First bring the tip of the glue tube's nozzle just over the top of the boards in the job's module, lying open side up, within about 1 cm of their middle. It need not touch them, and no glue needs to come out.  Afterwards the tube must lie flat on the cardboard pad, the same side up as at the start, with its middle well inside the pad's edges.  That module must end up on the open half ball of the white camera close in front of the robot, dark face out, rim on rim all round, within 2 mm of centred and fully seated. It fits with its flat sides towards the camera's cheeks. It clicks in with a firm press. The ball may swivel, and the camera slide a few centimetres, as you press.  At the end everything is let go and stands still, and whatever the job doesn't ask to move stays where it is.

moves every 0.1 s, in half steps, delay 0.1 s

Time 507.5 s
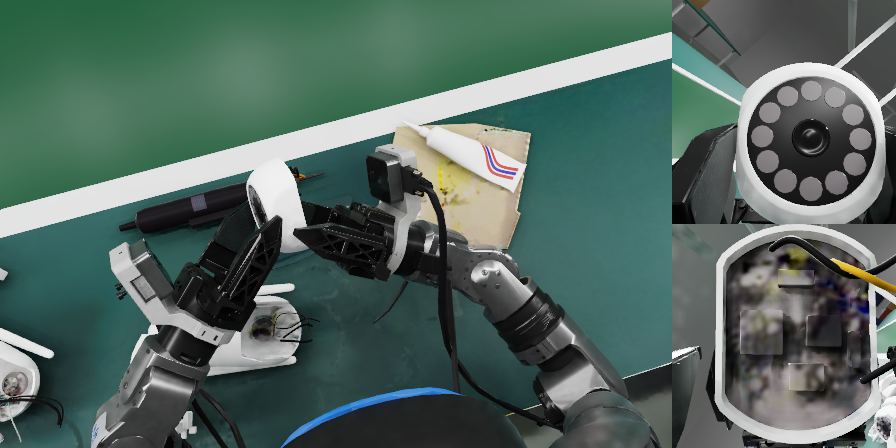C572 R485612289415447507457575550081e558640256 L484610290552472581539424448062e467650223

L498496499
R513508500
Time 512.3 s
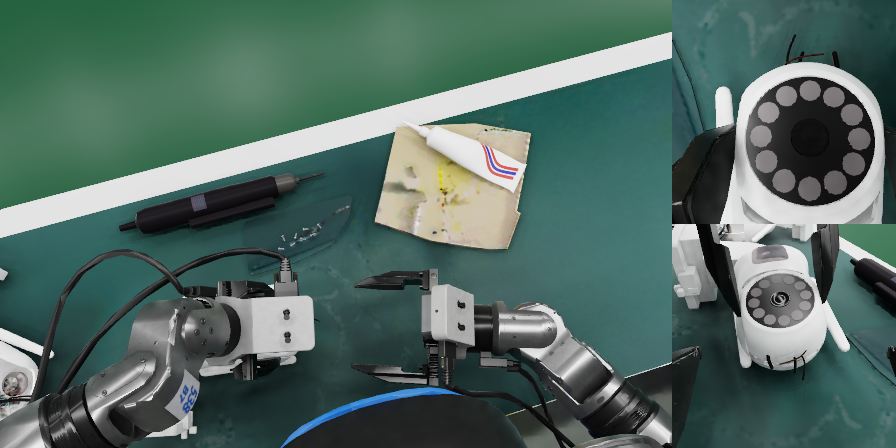C572 R502649271401516505505503600081e576633233 L482658271538592513506511401062e434615235

L501502498
L501502498
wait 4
L501500498500502500514
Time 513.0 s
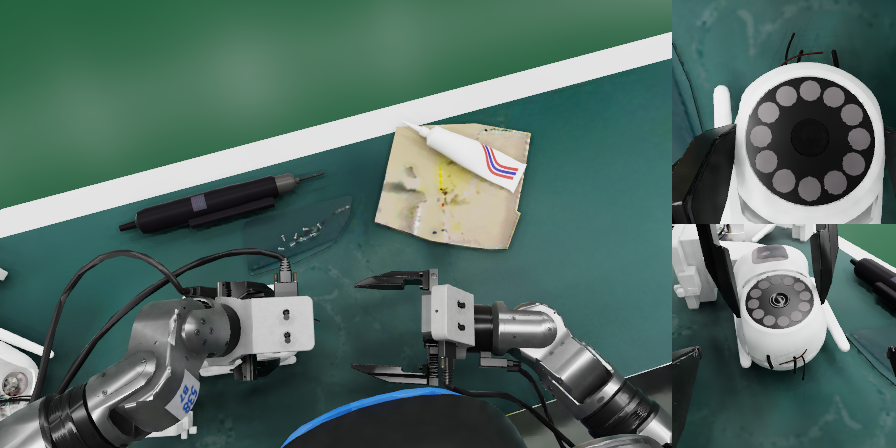C572 R502649271401516505505503600081e576633233 L482658270538592513506511401062e434615235

L501500498500502500508
L501500498500502500506
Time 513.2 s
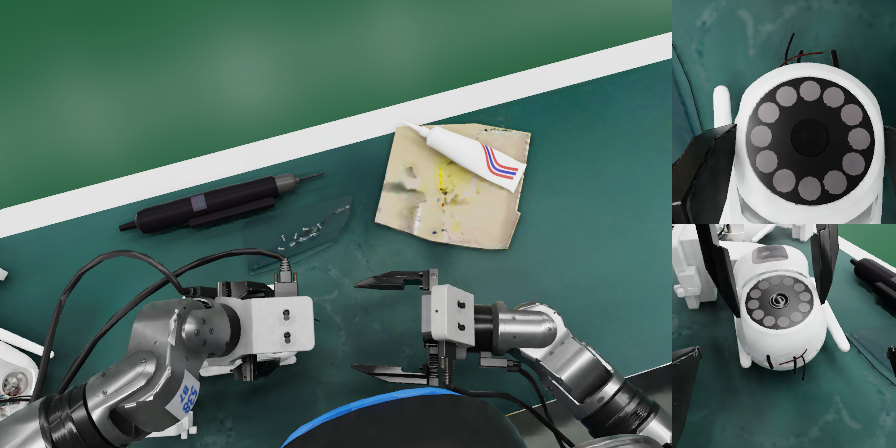C572 R502649271401516505505503600081e576633233 L482658270538592513506511401066e434615235

hold
hold
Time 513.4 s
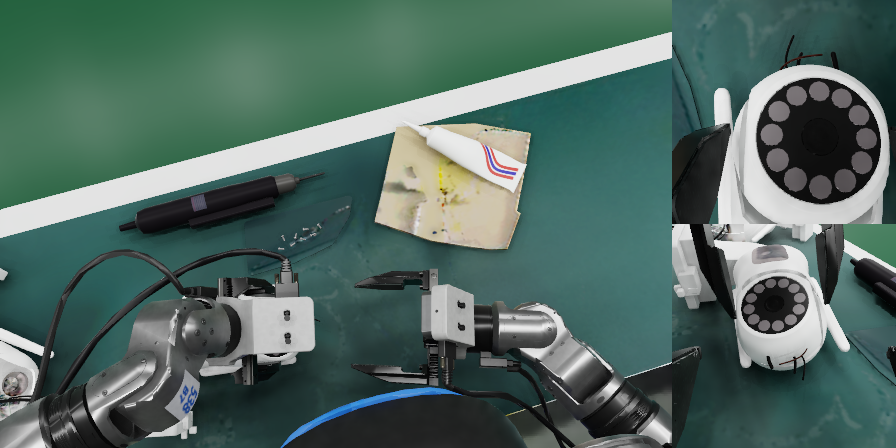C572 R502649271401516505505503600081e576633233 L482658270538592513505511401070e434615235

hold
L502492499
L502482499
